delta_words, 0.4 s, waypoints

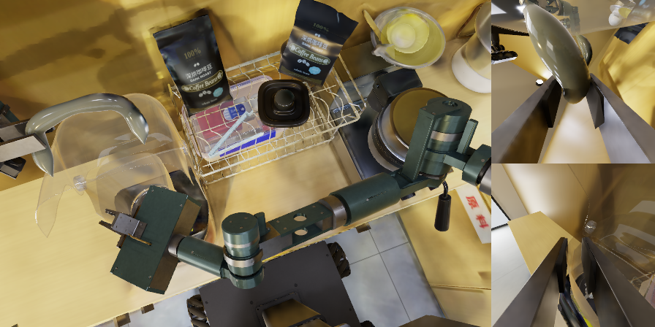R -235 636 86, -84 45 31, 35 1 94, 14. L -276 443 173, 96 -21 17, -6 45 89, 26. Camera 1070, 0 96 29, 100 0 0

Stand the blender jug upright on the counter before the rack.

R right 24 up 51 near 66 tipaway 1 ccw 4 close 14 L right 0 tipaway 0 close 3
